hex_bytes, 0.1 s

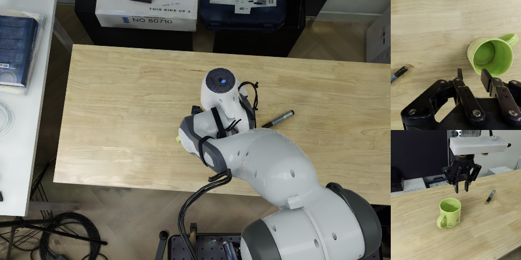R 56 1189 263, -1 100 -7, -99 0 16, 37. Camera 1340, 0 98 19, 100 0 0

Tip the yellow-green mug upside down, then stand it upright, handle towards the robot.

81081C8158007E67DE934
